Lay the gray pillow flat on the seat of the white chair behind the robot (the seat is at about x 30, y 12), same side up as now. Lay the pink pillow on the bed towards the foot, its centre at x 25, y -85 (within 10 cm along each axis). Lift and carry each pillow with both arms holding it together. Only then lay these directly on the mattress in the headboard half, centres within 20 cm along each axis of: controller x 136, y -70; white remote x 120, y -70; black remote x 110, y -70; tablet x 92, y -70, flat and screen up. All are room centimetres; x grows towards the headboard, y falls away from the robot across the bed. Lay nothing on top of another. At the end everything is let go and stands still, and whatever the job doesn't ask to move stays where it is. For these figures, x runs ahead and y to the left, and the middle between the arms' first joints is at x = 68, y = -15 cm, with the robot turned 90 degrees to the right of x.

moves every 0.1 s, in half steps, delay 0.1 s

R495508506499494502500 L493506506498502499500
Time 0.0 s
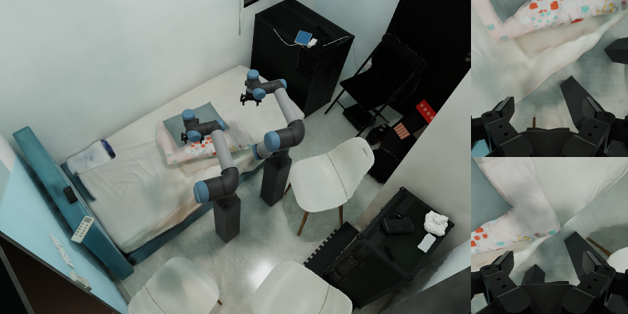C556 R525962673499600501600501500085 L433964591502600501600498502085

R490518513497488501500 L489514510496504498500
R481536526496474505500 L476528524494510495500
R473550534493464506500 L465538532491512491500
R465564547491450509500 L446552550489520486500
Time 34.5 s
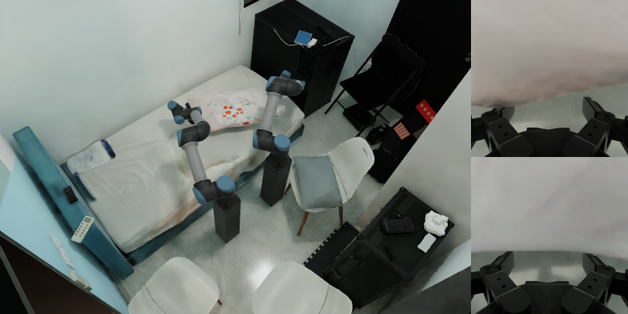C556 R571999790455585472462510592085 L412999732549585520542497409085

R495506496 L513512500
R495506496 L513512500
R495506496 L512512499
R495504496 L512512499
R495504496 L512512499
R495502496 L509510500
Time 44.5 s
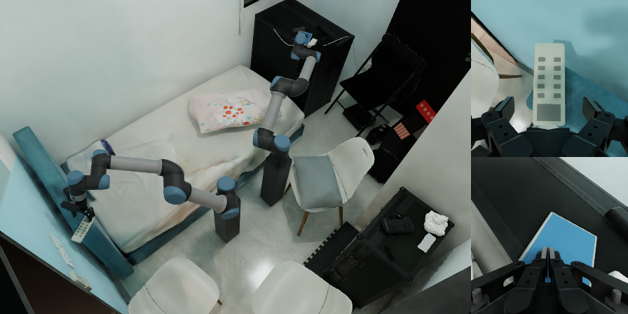C556 R630969871515557581596472502001 L298937443488593464405500530085

R499510502
R499510502
R499508502
R497510501
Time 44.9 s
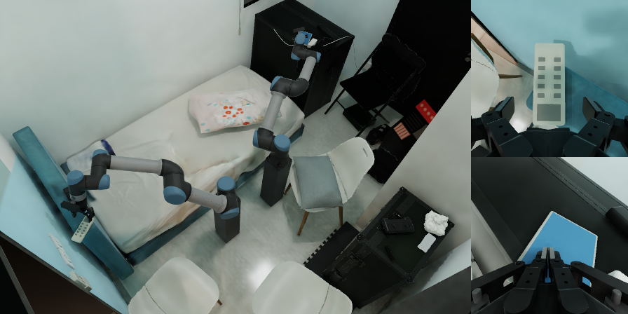C556 R630970871515557581596472502001 L298937443488593464405500530085

R497510501
R497512501
R497512501
R497512501
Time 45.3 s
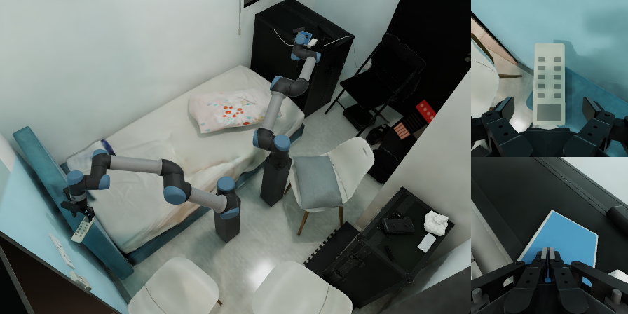C556 R630970871515557581596472502001 L298937443488593464405500530085

R497512501
R497512501
R497512501
R497514501
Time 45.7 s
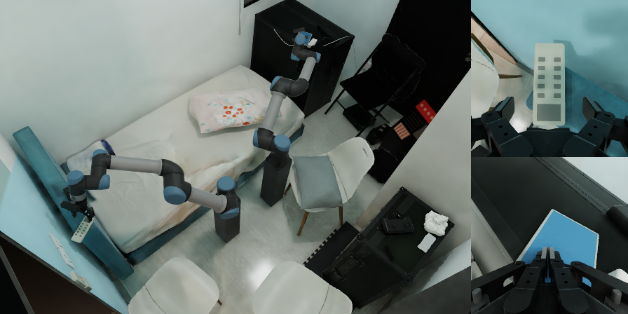C556 R630971871515557581596472502001 L298937443488593464405500530085

R497514501
R497514501
R497514501
R497514501
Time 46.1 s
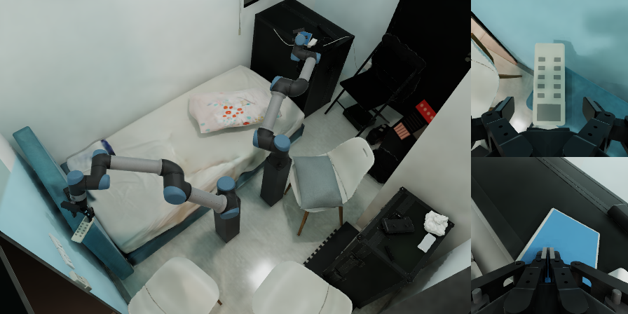C556 R630972871515557581596472502001 L298937443488593464405500530085

R497514501
R497514501
R497514501
R500500500
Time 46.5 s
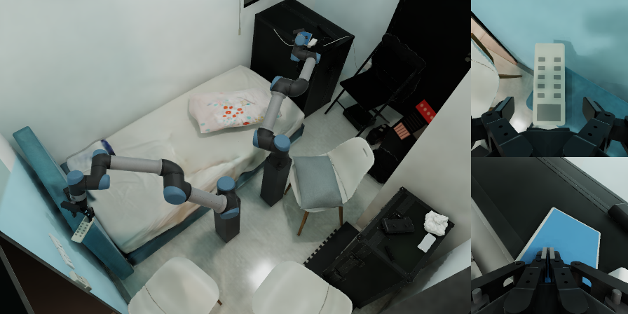C556 R630972871515557581596472502001 L298937443488593464405500530085

hold
hold
R497506501
R497506501
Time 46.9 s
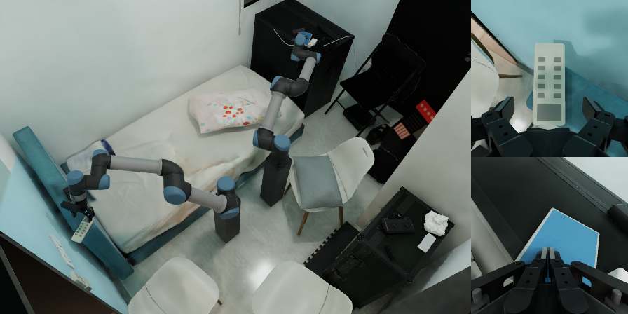C556 R630972871515557581596472502001 L298937443488593464405500530085

R500504500
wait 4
R500504500
R500506500
R500506500
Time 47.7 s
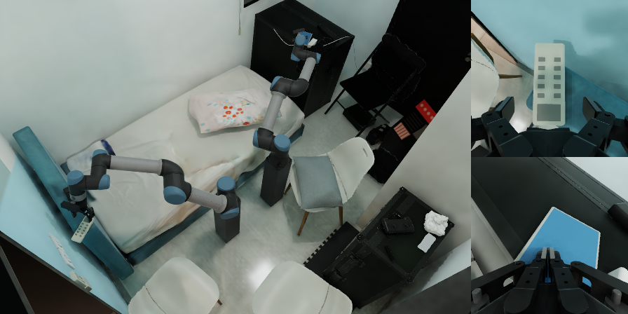C556 R631972871515557581596472502001 L298937443488593464405500530085

R498504499
R498504499
R496506498
R495506497
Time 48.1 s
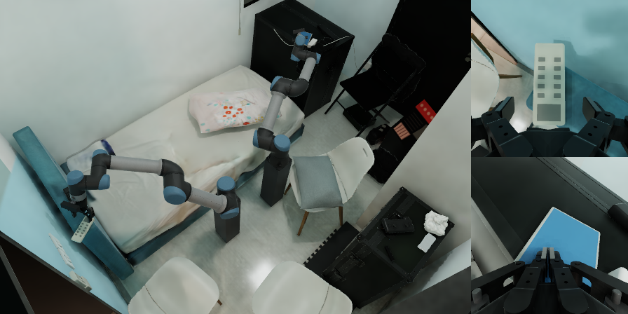C556 R630972871515557581596472502001 L298937443488593464405500530085

R491504496
R487504494
R484506492
R482506492
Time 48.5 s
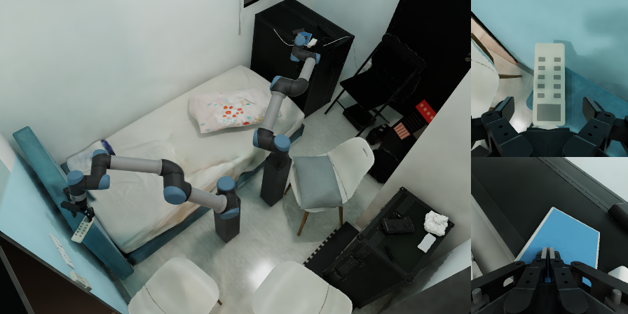C556 R630972870515557581596472502001 L298937443488593464405500530085

R480506491
R480506491
R480506491
R480506491
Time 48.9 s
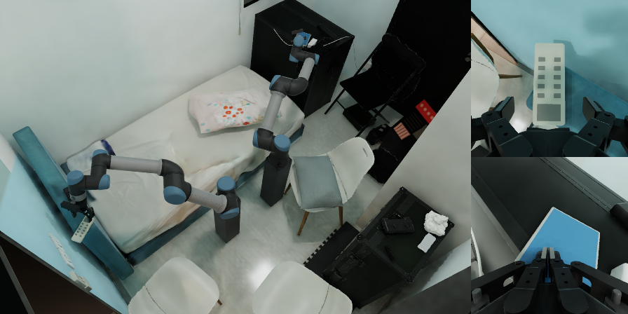C556 R627972869515557581596472502001 L298937443488593464405500530085

R479506492
R479506492
R480506491
R482506492
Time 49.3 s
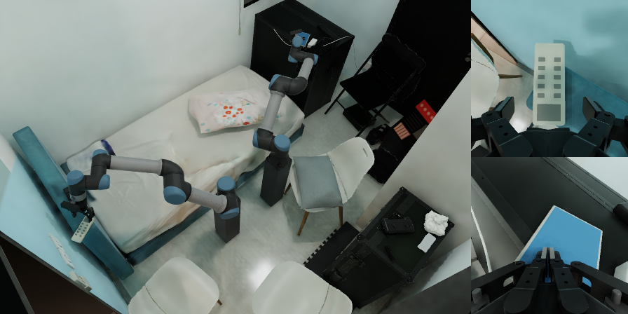C556 R625972867515557581596472502001 L298937443488593464405500530085

R486504493
R490502498
R494502499
R496502500
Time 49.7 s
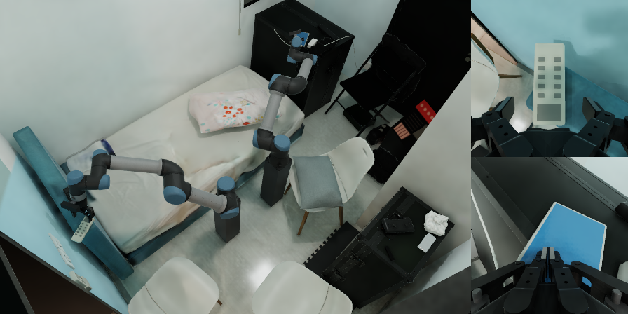C556 R623973866515557581596472502001 L298937443488593464405500530085

R496502500
R495496497501500498499
R494490493
R489484486498496481499
R483478481496494465499
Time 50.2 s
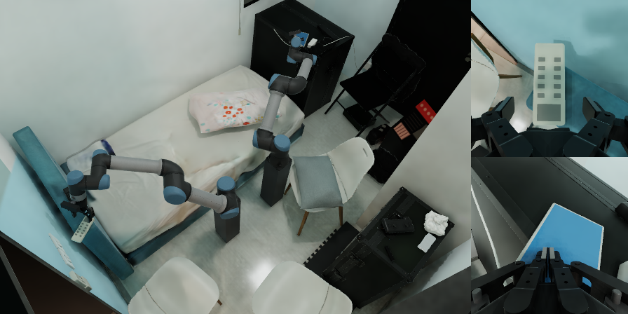C556 R622972866515557581596470503001 L298937443488593464405500530085

R473478477493490444499
R468480474490490431499
R463484470486488423540
R462486467483490419540
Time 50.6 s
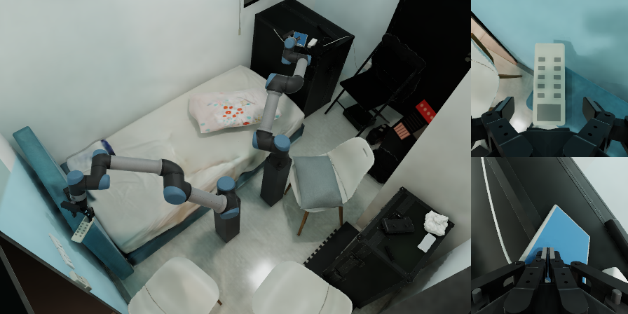C556 R618971861530553579579440511001 L298937443488593464405500530085

R464490463480490424540
R467492462479492426528
R475498468480496440516
R482502476483498448505
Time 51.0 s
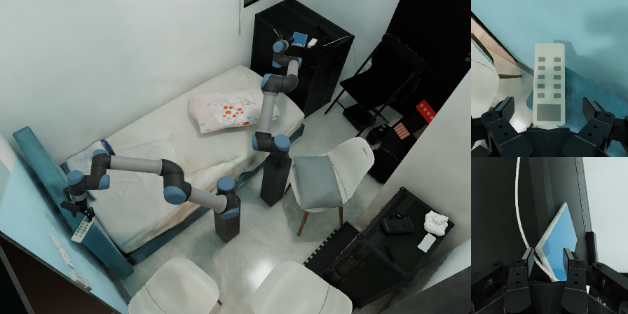C556 R612972855550544575542412525040 L298937443488593464405500530085

R493510492489500471500
R500510500494500484500
R502506505
hold
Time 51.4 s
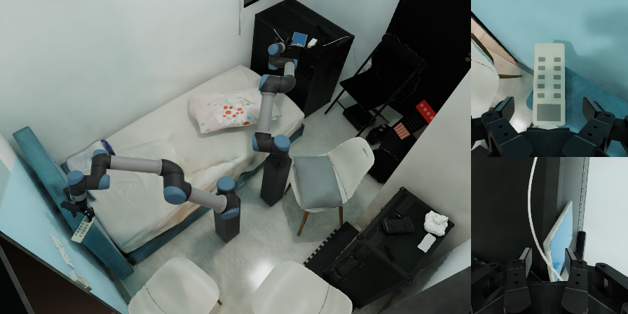C556 R611973853557540572525408531042 L298937443488593464405500530085

hold
R500496500
R500496500
hold
R500496500
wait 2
R504496497502494501500 L498502495
R507496494502490501500 L497506492
R512494493503486499500 L495510487
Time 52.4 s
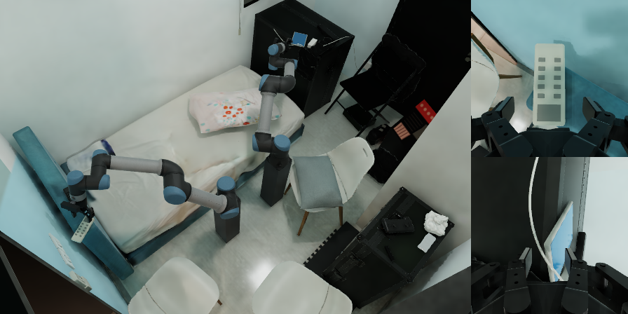C556 R611974853556539573524408531042 L298936443488593464405500530085

R518494491505484498500 L493514486
R521494492511482494500 L492518485
R522494495518482491500 L490520484
R519496502522488486500 L490520484
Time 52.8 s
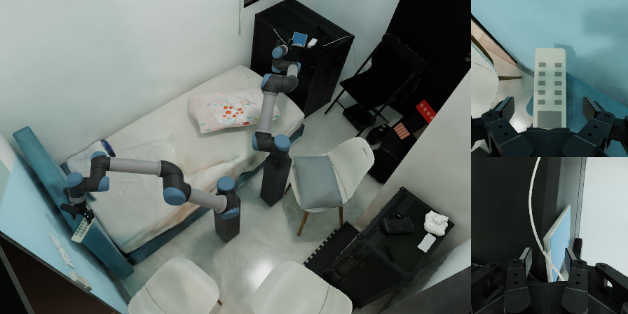C556 R613973852549534580519406529042 L297938440488593464405499530085

R519504507526490483500 L490522484501502498500
R515512509526496483500 L491522487
R515514509525498485500 L491522487
R515516511521500488500 L493522488
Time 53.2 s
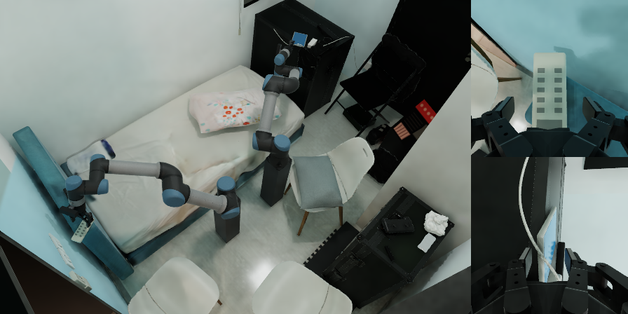C556 R616973853546516587507401514042 L296940438488593464405500531085

R514514513518500491500 L493524488
R515512516514500493500 L493526488
R515510516509502495500 L492526489500502500500
R515510516506502496500 L493528490
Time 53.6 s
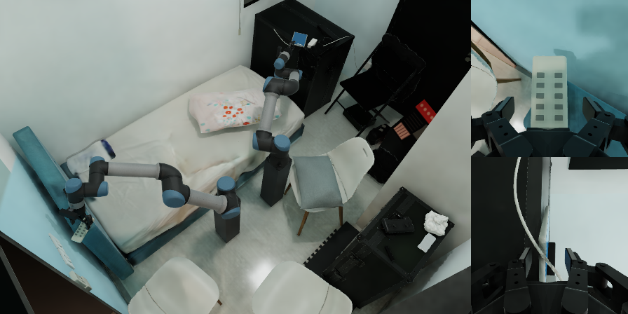C556 R617974856547503588502400503042 L295943435488593464405500531085

R515508516 L494528493
R515508516503500499500 L498524495
R515506516 L499524497
R513506515 L500520500
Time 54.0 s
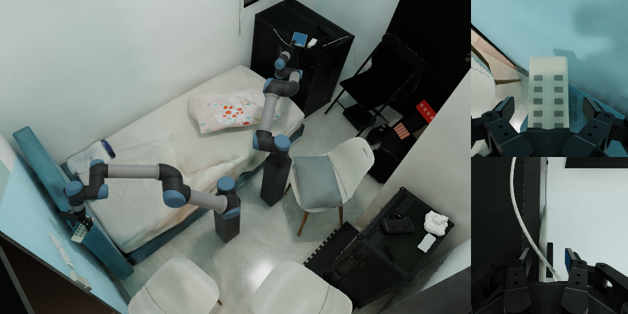C556 R619975859547500588500400500042 L295947434488593464405500531085

R513506515 L500516500
R509506509 L500508500
R507506503 L499504502
R505506498
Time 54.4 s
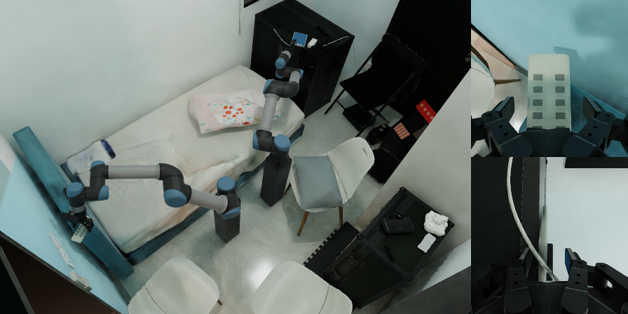C556 R620975861547500588500400499042 L295950434488593464405500531085

R504504500
R504504500
hold
R503502499
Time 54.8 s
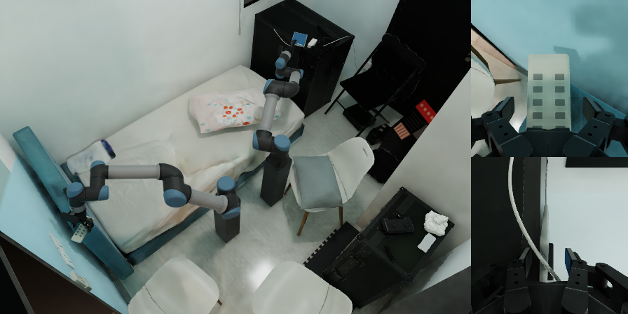C556 R621975861547500588500400500042 L295950434488593464405500531085

hold
hold
hold
hold
R500500500501500498460 L500500500500500500460
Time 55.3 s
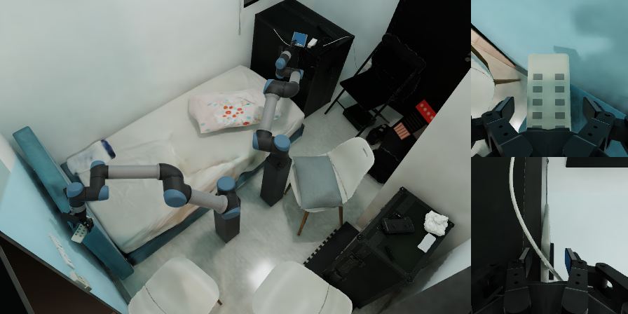C556 R621976861548500588500400500042 L295950434488593464405500531085

R500500500501500498460 L500500500500500500460
R500500500500500500460 L500500500500500500460
R500500500500500500473 L500500500500500500460
R500498500500500500488 L500500500500500500460
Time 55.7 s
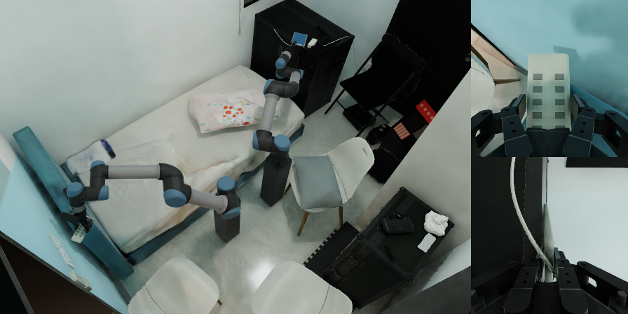C556 R621976861548500588500400500011 L295950434488593464405500531055

R500496500500500500491 L500500500500500500460
R500498500500500500491 L500500500500500500460
R500496500500500500491 L500500500500500500460
R500494500
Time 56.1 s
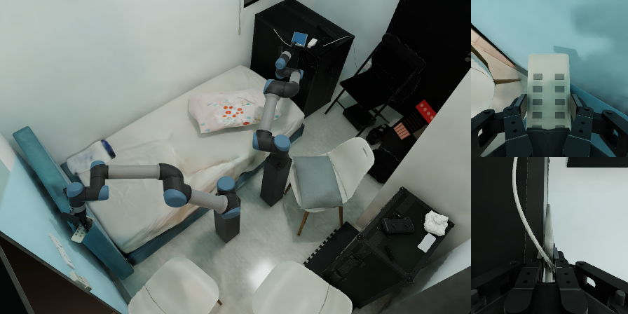C556 R621976861548500588500400500009 L295950434488593464405500531053

hold
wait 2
R500492500 L500498500
R500490500 L500494500
R497482496 L500488500
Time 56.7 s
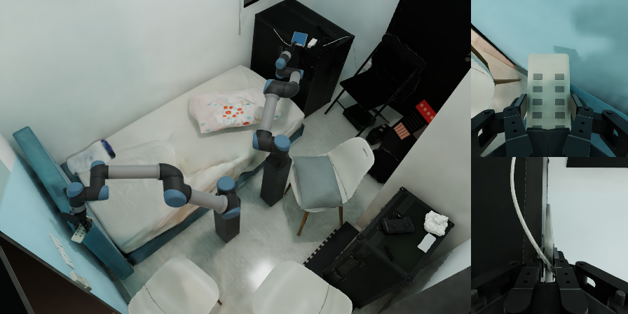C556 R621976861548500588500400500009 L295950434488593464405500531053

R494476495 L500484500
R476466484 L504478506
R459462479 L507472510
R425462458495498496491 L515466529498500495490
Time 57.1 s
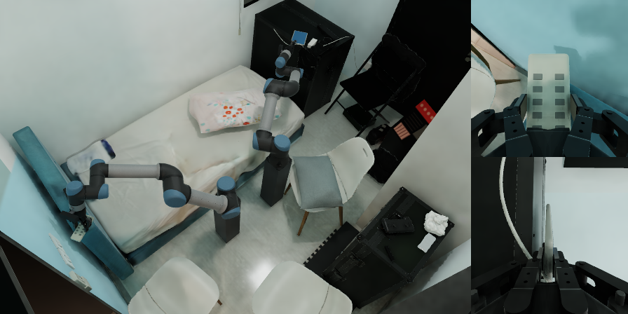C556 R619971859548500588500400500009 L295946435488593464405500532053

R402466445494496493491 L521460545494500493490
R375472428491492487491 L522464581489502486490
R366476424490490484491 L519466602485504484490
R359480419484490482491 L511472622481504480490
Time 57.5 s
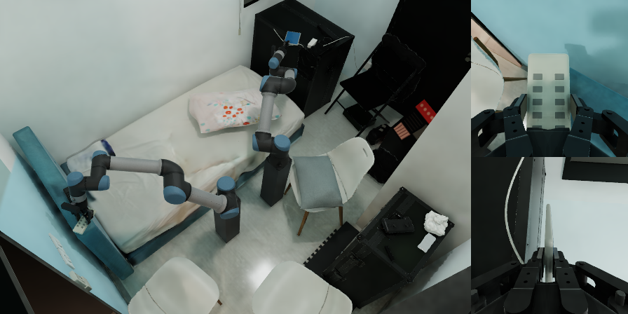C556 R601966849545501589494400504009 L299939445493592461406507532053

R360484417484488482491 L508474625478504481490
R362490413484486482491 L500478628474506481490
R361496410484484482491 L495484628471508482490
R364504410484484482491 L486492628468510483490
